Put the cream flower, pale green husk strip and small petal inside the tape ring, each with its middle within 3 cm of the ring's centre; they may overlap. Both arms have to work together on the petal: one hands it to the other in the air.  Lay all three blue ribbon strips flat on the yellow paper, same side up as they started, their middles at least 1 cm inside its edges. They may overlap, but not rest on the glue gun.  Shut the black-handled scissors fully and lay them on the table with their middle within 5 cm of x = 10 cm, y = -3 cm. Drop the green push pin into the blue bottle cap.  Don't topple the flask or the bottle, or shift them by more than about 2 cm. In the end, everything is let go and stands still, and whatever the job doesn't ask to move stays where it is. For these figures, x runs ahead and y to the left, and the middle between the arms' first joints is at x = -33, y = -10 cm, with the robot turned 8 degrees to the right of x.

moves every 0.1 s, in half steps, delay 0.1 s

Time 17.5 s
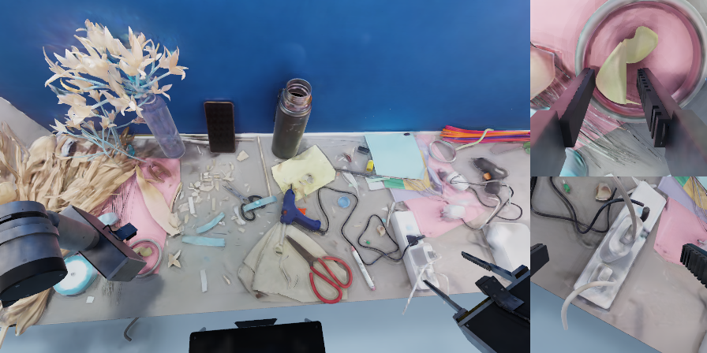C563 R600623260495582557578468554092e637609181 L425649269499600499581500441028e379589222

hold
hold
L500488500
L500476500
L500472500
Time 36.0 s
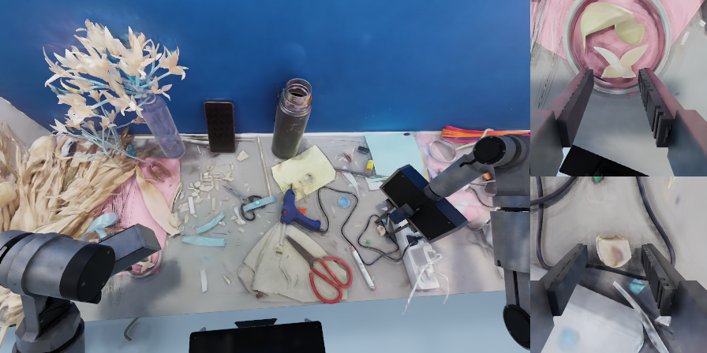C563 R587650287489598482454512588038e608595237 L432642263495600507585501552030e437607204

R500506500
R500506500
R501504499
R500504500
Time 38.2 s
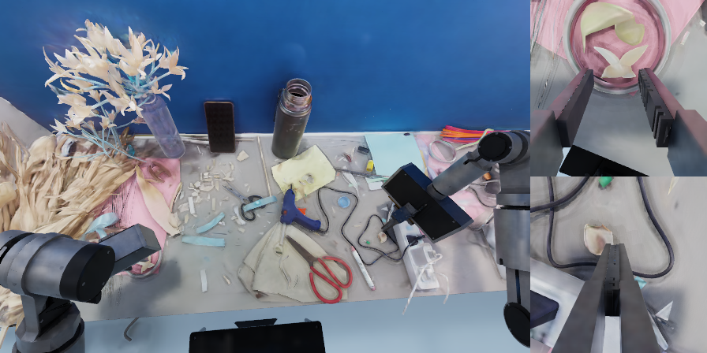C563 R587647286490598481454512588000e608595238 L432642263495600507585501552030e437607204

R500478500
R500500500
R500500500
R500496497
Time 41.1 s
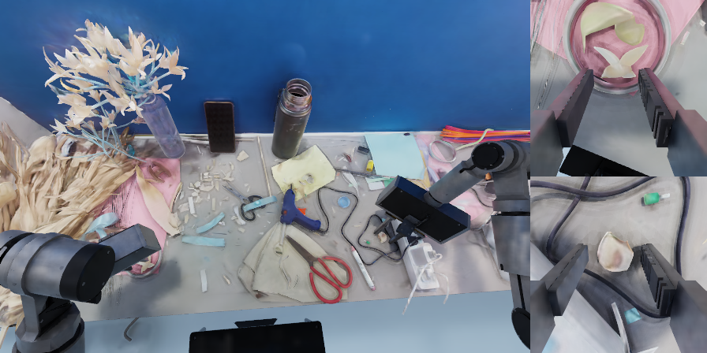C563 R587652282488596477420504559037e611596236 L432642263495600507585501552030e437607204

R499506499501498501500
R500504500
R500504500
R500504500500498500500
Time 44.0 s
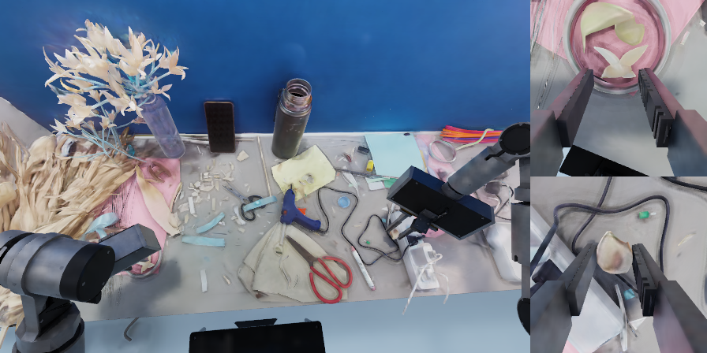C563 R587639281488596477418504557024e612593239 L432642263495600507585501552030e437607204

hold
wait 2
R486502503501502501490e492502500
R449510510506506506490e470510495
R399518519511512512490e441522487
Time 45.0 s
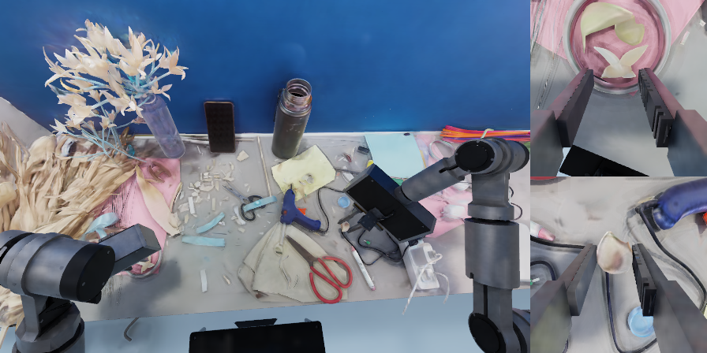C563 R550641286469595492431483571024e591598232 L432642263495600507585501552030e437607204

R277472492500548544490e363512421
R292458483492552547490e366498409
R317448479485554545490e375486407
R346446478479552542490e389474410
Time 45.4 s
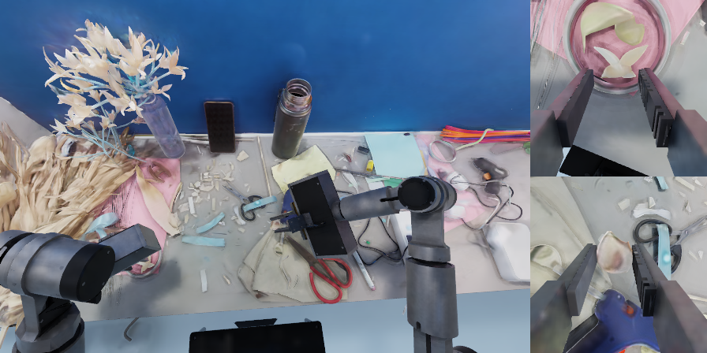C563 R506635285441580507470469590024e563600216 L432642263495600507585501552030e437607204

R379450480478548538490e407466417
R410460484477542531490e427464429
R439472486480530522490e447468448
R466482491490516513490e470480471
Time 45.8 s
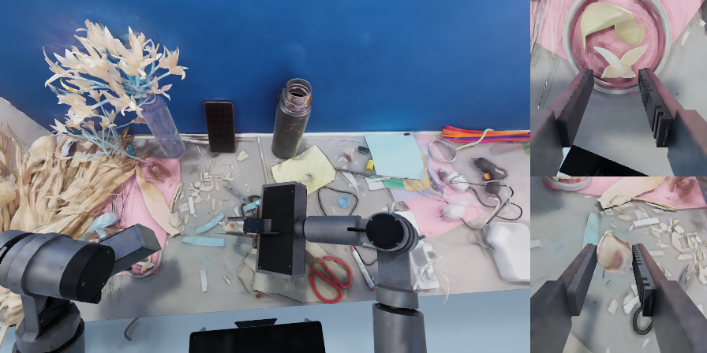C563 R483625281426565518508482598024e546594201 L432642263495600507585501552030e437607204

R489492497497506506490e489492488
hold
hold
hold
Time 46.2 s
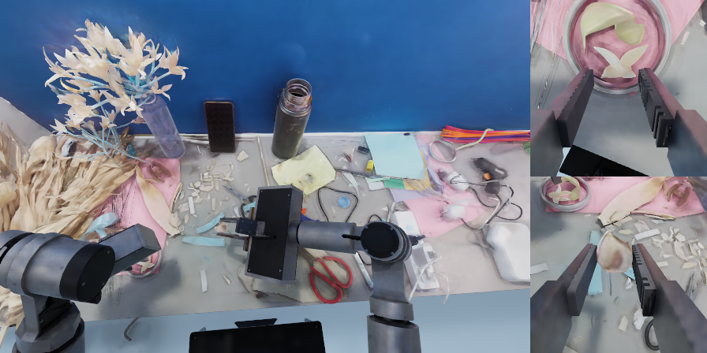C563 R480624280425563519514486598024e542592197 L432642263495600507585501552030e437607205

hold
L501502501499502499500e500498503
L511506506496510493500e500494508
L522508512493518484500e500490517
L535508519492526477500e499486525
L546504522494534467500e498482530
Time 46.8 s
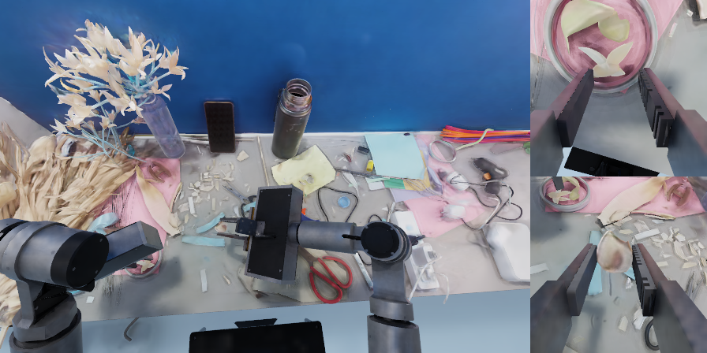C563 R480624280425563520514486598024e542592197 L435643264503600503590496544030e437606207

L560498525497538459500e501478533
L572488528500538453500e501474535
L581472530505538448500e502472537
L586456534513538444500e502470534
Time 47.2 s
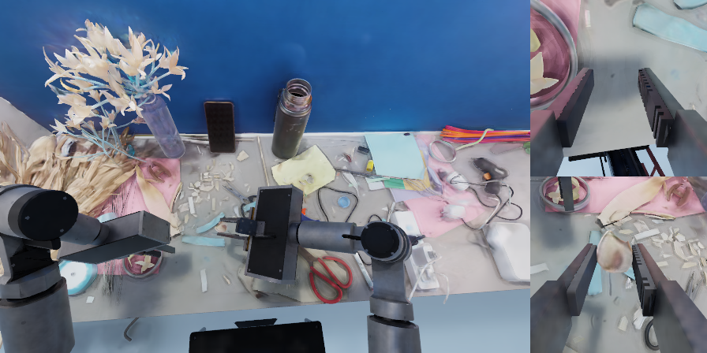C563 R480624280425563520514486598024e542592197 L449642270534594496593467517030e437601214

L586442534517534442500e502470534
L578430533521528444500e504472530
L569426531522524448500e504474527
L556430530521518455500e502476523
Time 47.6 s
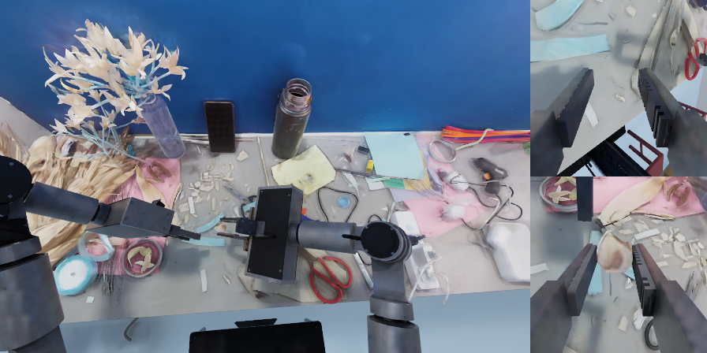C563 R480624280425563520514486598024e542592197 L466630276568573495572432490030e437595220

L539440523516512465500e502482517
L524462513510506479500e503490509
L508486506504502493500e501496501
hold
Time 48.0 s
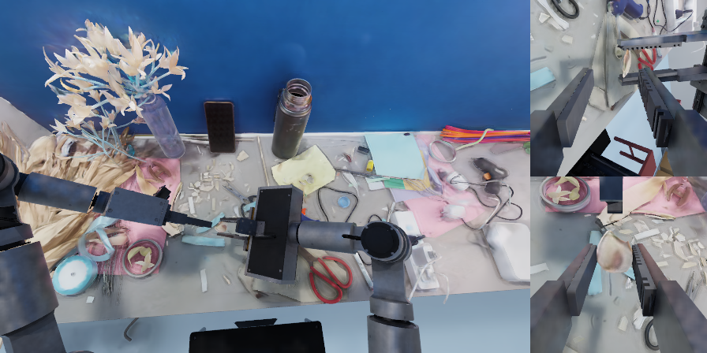C563 R480624280425563520514486598024e542592197 L473620280581558495556420478030e437592223

hold
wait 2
R494498500 L503498500
R490494501 L506498500
R490492501 L506500500
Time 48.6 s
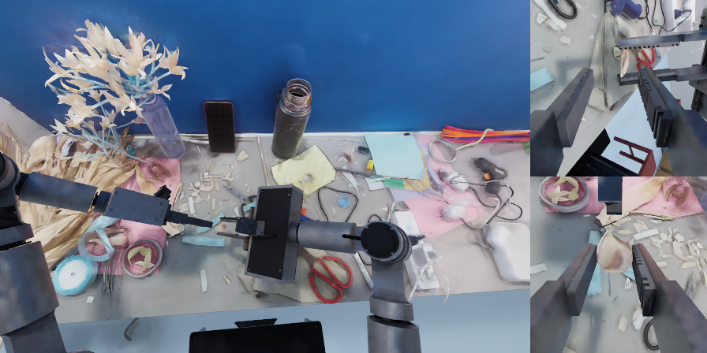C563 R480623281425563520514486598024e543592198 L473620280582557495555420477030e438592223

R490492501e524522513 L504500499
R490494501e532528516 L504500499
R496498501 L504500499
R494496500 L503498500
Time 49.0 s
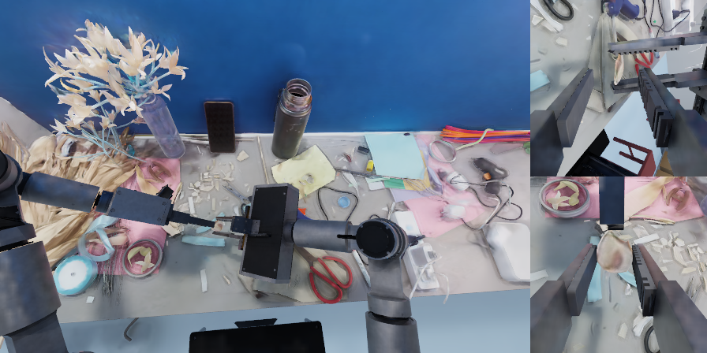C563 R478622281425563520514486598024e546595199 L475619280582557495555420477030e438592223

R494496500e517514512 L503500500
R494498500e524518513
L504500502
L506500500
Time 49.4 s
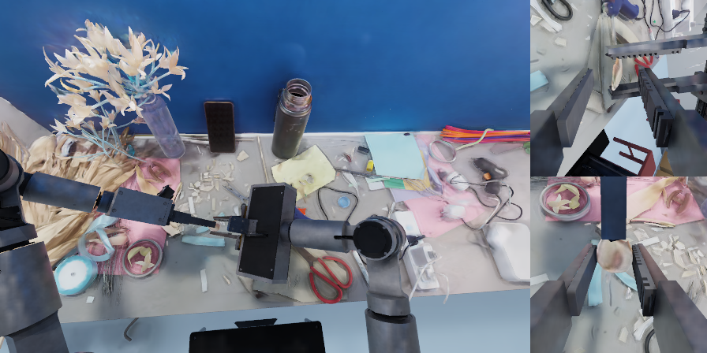C563 R476621281425563520514486598024e548597201 L475619280582557495555420477030e439592223

L506500500
Re520514512 L506502500
Re525516515 L506502500e496508493
R504502502 L504500499e496508493
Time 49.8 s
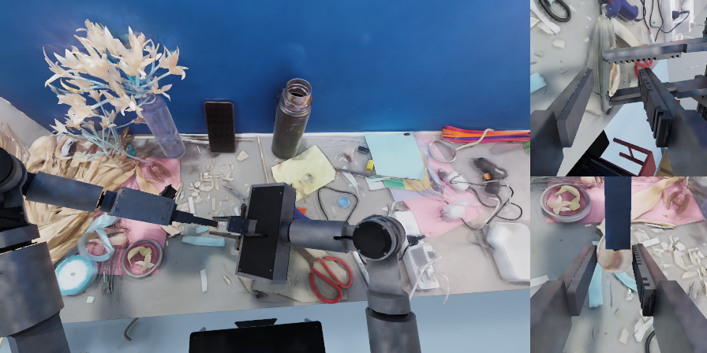C563 R476621281425563520514486598024e550598202 L476619280582557495555420477030e439592223

hold
L503502500
L506502500
Re521512513 L504502499
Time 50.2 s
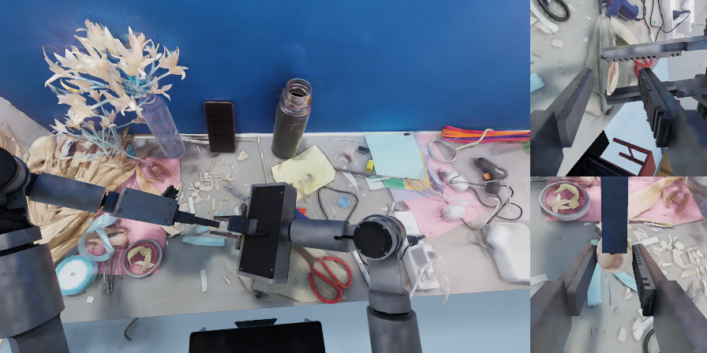C563 R477622281425563520514486598024e551599202 L477620280582557495555420477030e439593222

Re522512515 L503502500
L503504500
L506504500
L506502500
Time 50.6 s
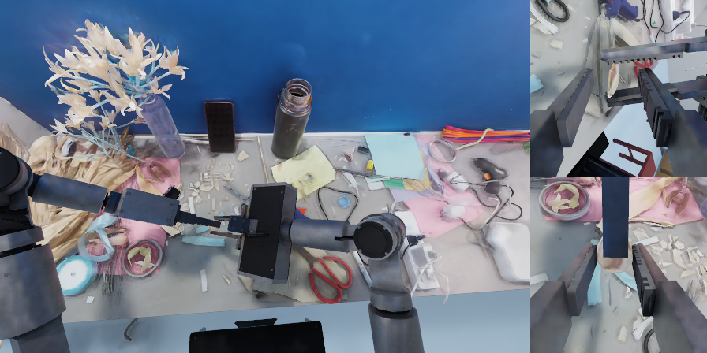C563 R477621281425563520514486598024e553600204 L478620280582557496555420477030e439593222

hold
hold
hold
hold
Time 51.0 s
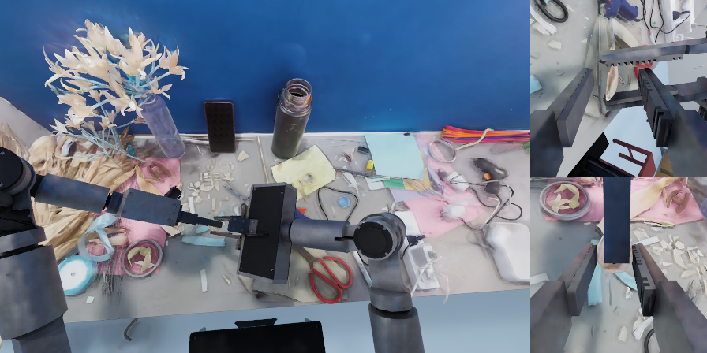C563 R477622281425563520514486598024e554600204 L478620280582557496555420477030e439593222

hold
L500500500500500500470
L500500500500500500470
L500500500500500500480
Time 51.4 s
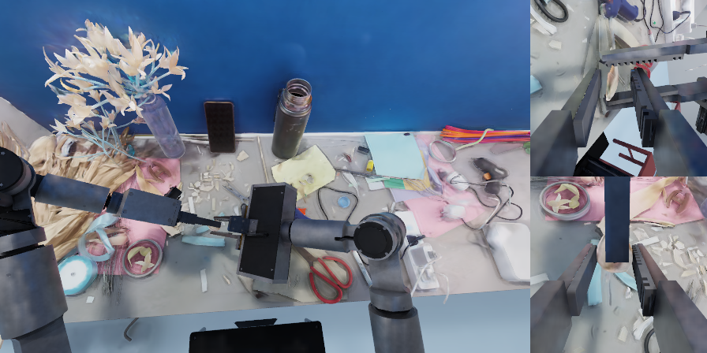C563 R477621281425563520514486598024e554600204 L478621281582558496555420477016e439593222

L501500499501500499490
L500500500501500499490
L500500500500500500490
hold
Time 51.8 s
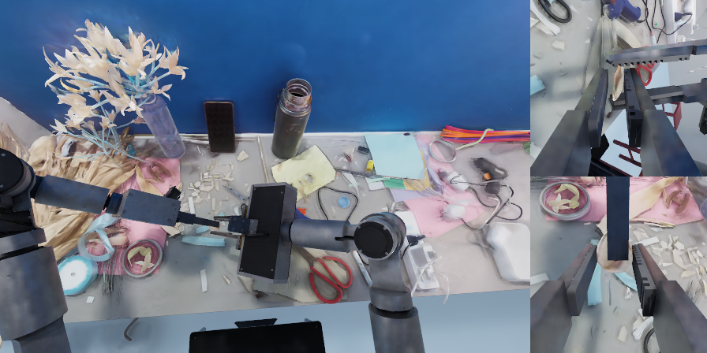C563 R477621281425563520514486598024e554600204 L478621281582558496556420478011e439593222

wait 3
R500500500500500500514
R500500500500500500509
R500500500500500500505
hold
hold
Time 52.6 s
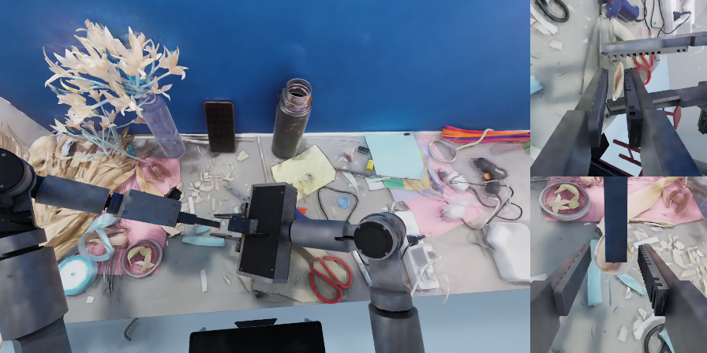C563 R477621281425563520514486598033e554600204 L478621280582557496555420477011e439593222

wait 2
R504492499 L492490500
R509484497 L483482500
R510480499 L482478501
R509480497 L480480502
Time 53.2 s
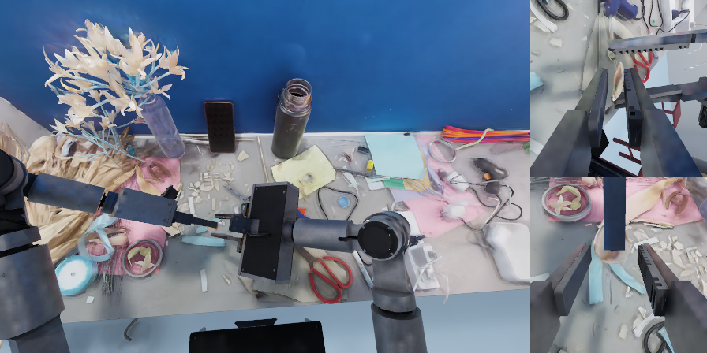C563 R478619280425563519514486598033e554600204 L476619280582557495555420477011e439592223

R506490497 L489488503
Re510504507 L496496501
Re510504507
hold
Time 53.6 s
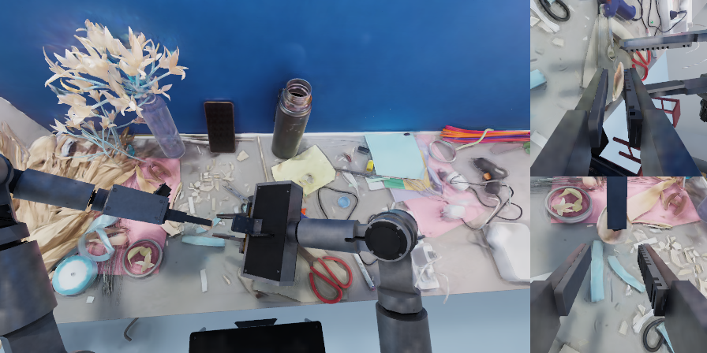C563 R479618280425563519514486598033e555601205 L474616280582557495555420477011e438592224

hold
hold
L494504500504502502490e496502498
L479512504514508509490e483508500
L456522506526516519490e465516501
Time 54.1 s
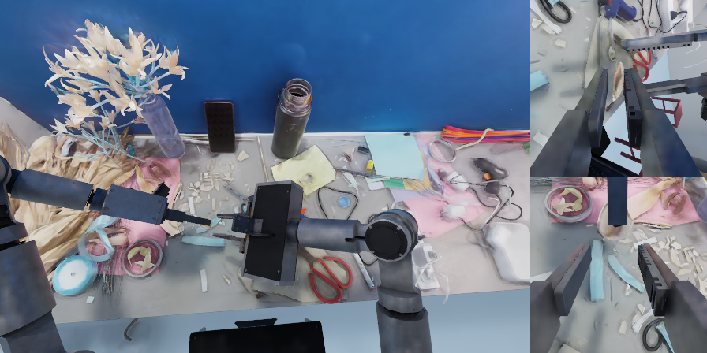C563 R479618280425563519514486598033e555601205 L473617281581559496556421474011e436592224

L435530507538524528490e448522497
L422536503543534533490e435524496
L414540497546544539490e424524493
L413544490546552542490e417524488
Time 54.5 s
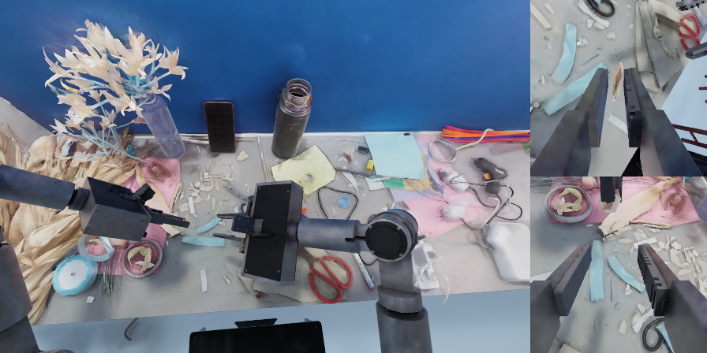C563 R479618280425563519514486598033e555601205 L459623281566575499560447441011e425596223

L417546483543558542490e417520485
L419548473537566542490e416516481
L424546464529568539490e418510481
L433542459522566537490e423506480
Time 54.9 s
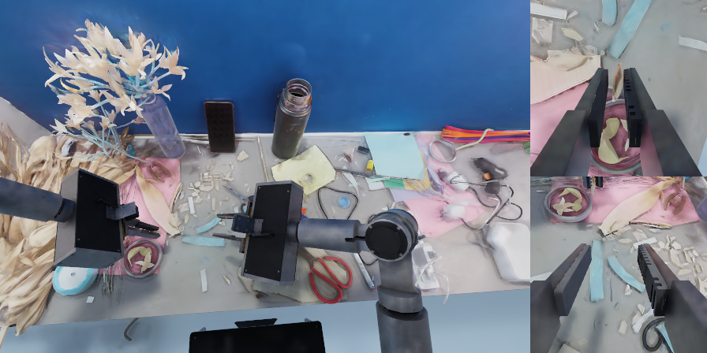C563 R479618280425563520514486598033e555601205 L441633277540592500533486407011e408600220

L443540458516562531490e431504480
L456534459509554524490e447502482
L465526467505540517490e459500486
L479516478501522510490e475500491
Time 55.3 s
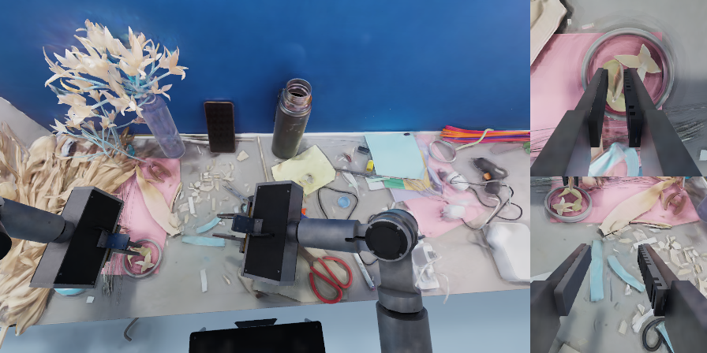C563 R479618280425563520514486598033e555601205 L431640269520598498492499400011e395601217

L492506491501508504490e492500497
hold
hold
hold
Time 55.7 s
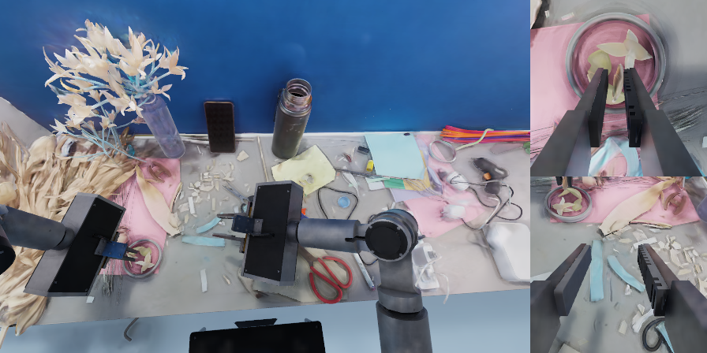C563 R479618280425563520514486598033e555601205 L429641267517599497485500401011e392601215

hold
L500506500
L500510500
L500512500
L499510499
L499510499
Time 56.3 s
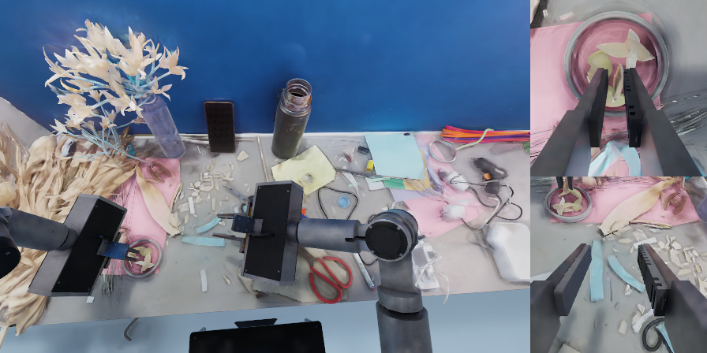C563 R479618280425563520514486598033e555601205 L429643267517599498485500401011e392601215

L500508500
L501508499
L500508500
L500506500
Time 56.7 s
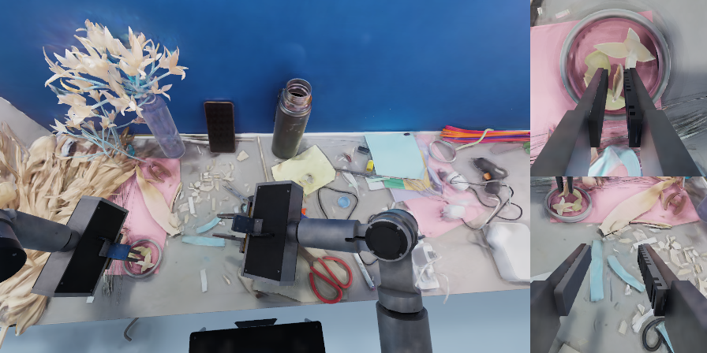C563 R479618280425563520514486598033e555601205 L429645267517599498485500401011e392602214

L500506500
L500506500
L499504499
L499504499
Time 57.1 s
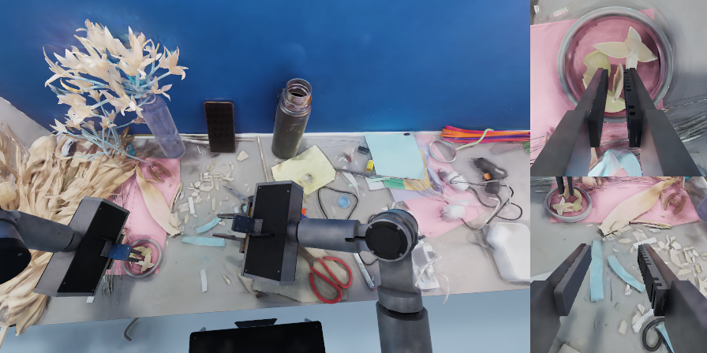C563 R479618280425563520514486598033e555601205 L429646267517599497485500401011e392602213

L501506499
L500506500
L500504500
L500504500
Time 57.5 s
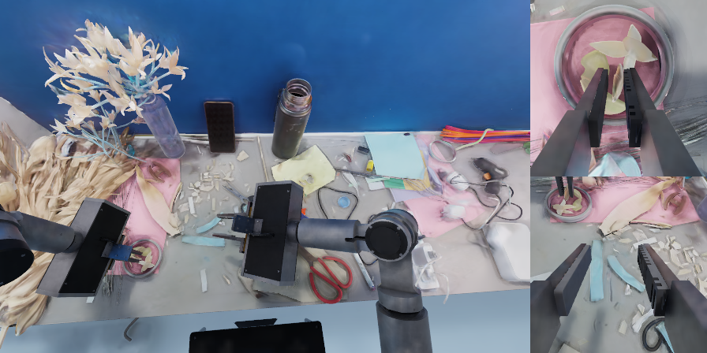C563 R479618280425563520514486598033e555601205 L429647267517599498485500401011e392603213

L500504500
L500506500
L500504500
hold
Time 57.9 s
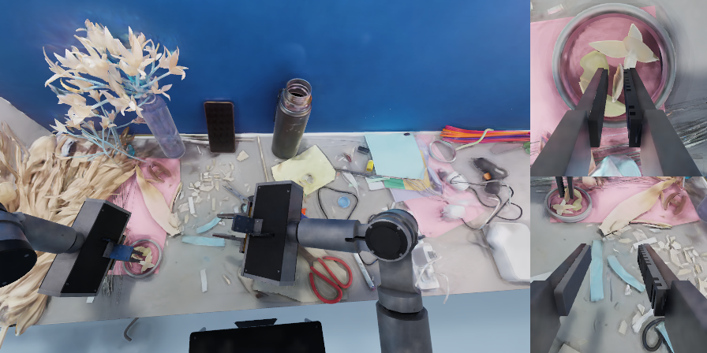C563 R479618280425563520514486598033e555601205 L429648267517599498485500401011e392603212

hold
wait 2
L500500500500500500514
L500500500500500500510
L500500500500500500505
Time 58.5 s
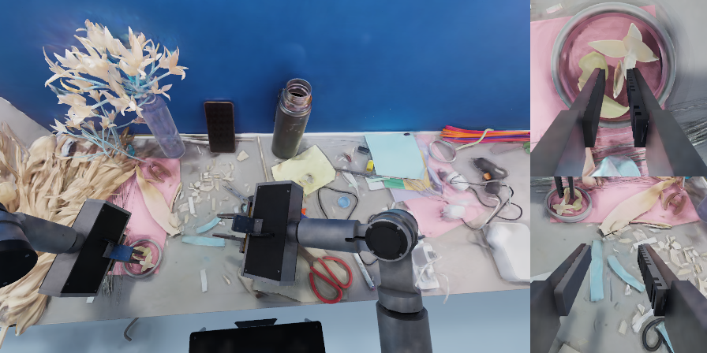C563 R479618280425563520514486598033e555601205 L429648266517599497485500401018e392603212

hold
hold
hold
L500488500
L500476500
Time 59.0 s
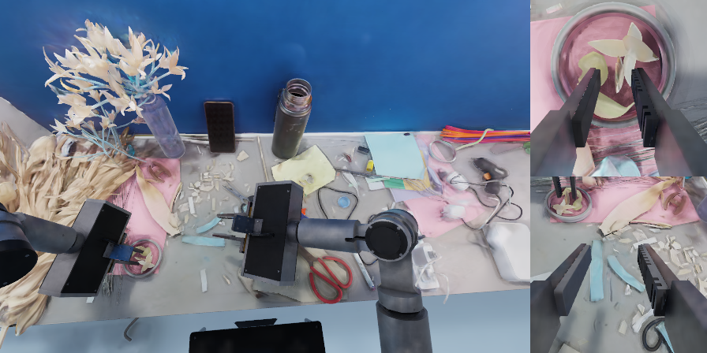C563 R479618280425563520514486598033e555601205 L429648266517599497485500401021e392603212

L500472500
L500472500
L501474501
L501486501
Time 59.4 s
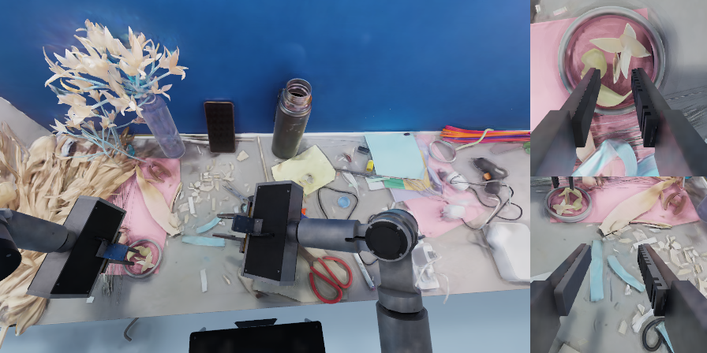C563 R479618280425563520514486598033e555601205 L428643266516599497485500401021e392601214

hold
hold
hold
L497500500500498500500e501500501
L494496503499490501500e500500500
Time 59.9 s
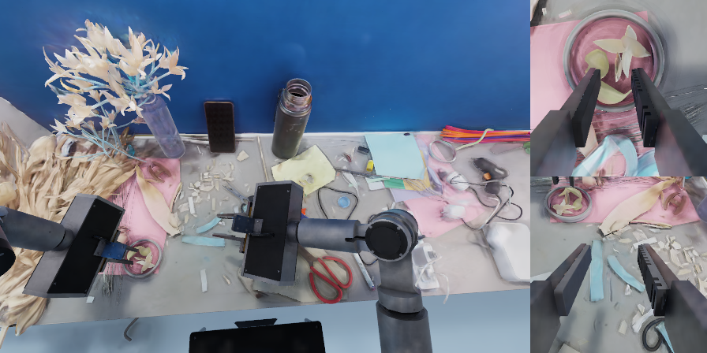C563 R479618280425563520514486598033e555601205 L428641266516599497485500401021e392601215

L490492504500480503500e501500499
L484488507503470503500e503504494
L477484511503462503500e502506493
L473482509503456503500e502506493
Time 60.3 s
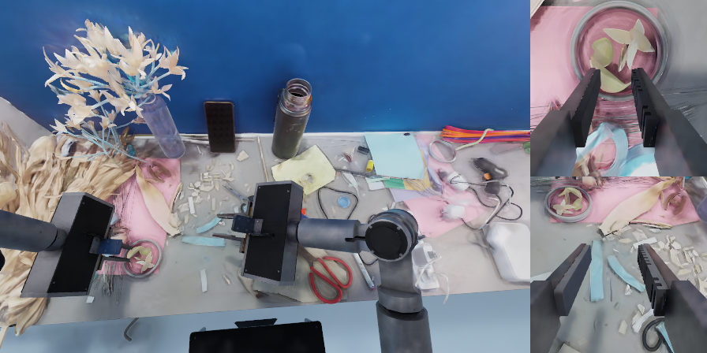C563 R479618280425563520514486598033e555601205 L426639268515599501503500400021e392601215

L469480508506450503500e503508492
L466478508506444503500e504508490
L462476506506438500500e504508490
L457474505507436499500e504508490
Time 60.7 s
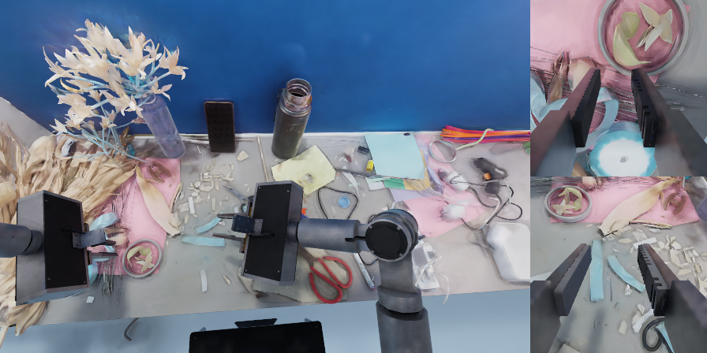C563 R479618280425563520514486598033e555601205 L419634270511599510542504409021e393602213

L458474502507434499500e504508490
L458474499507432496500e503506492
L458476496506434494500e504506490
L458478493506436494500e504506490
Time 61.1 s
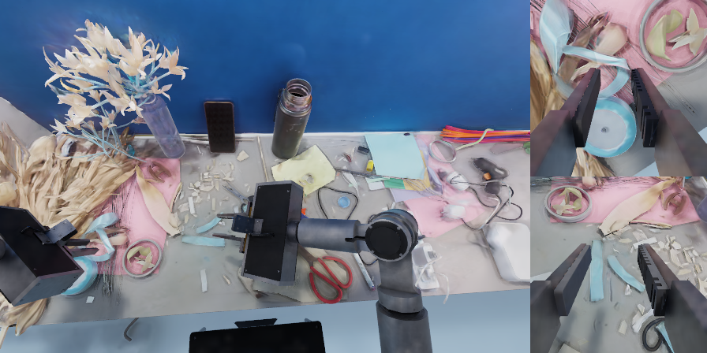C563 R479618280425563520514486598033e555601205 L410629270505598519581507441021e394604211

L459478492509438495500e504506490
L462480489507442493500e504506490
L465484489507448493500e503506492
L471486489507456493500e503504492
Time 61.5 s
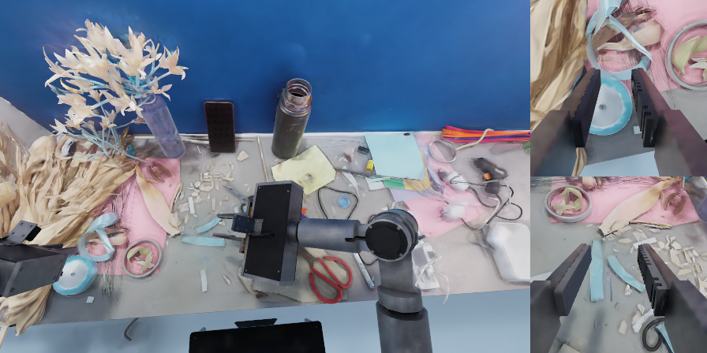C563 R479618280425563520514486598033e555601205 L402624268500597526598505483021e395605210

L476488490506464494500e503504494
L485492493503474494500e501502499
L490496496500486497500e501500499
L496498498e500500500
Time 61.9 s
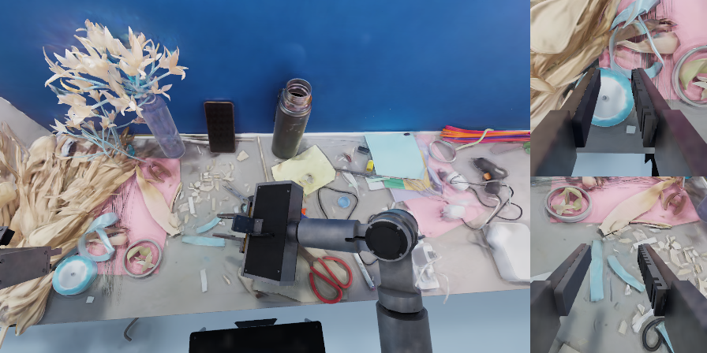C563 R479618280425563520514486598033e555601205 L398622266497596529600501507021e395606209

hold
hold
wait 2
R494506500497500497500e500498506
R480524497493496493500e500492520
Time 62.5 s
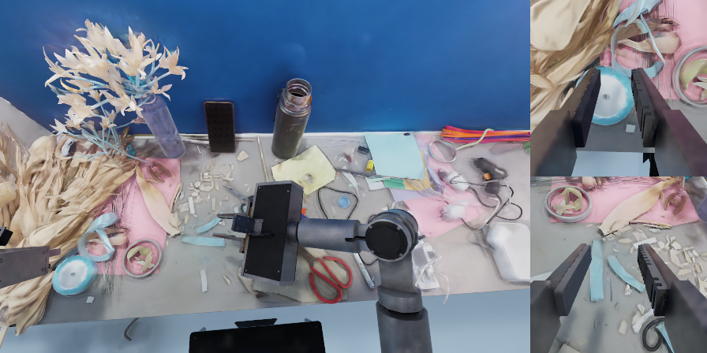C563 R478618280425563519514487598033e555600206 L398622266497596528600501508021e395606209

R469548494489492486500e499486531
R466570491486492477500e501482541
R473582492486494471500e500478547
R487588495488496470500e500476547
